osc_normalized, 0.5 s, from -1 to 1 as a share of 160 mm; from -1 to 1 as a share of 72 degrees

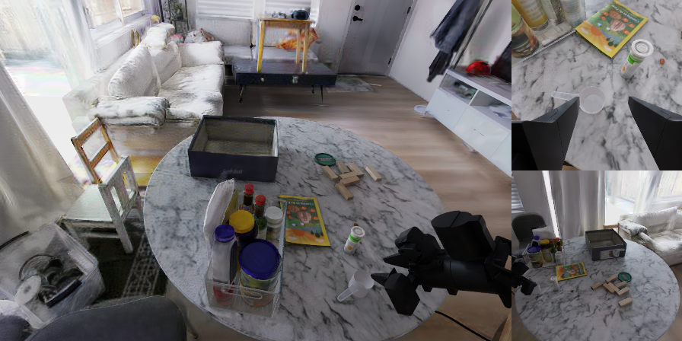R 332 20 99, 65 6 -76, 7 -100 -2, 58. Camera 300 447 595, 59 -52 -63, -62 -78 6

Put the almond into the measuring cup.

[0.573, -0.628, 0.183, 0.064, 0.379, -0.253, 0.20]
